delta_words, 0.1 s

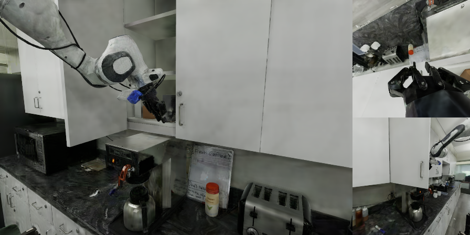R -63 111 736, 38 86 33, -62 -3 79, 37. Camera 688, 0 14 99, 100 -1 0

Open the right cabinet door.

R right 32 away 47 tipaway 1 ccw 7 tipright 3 close 1
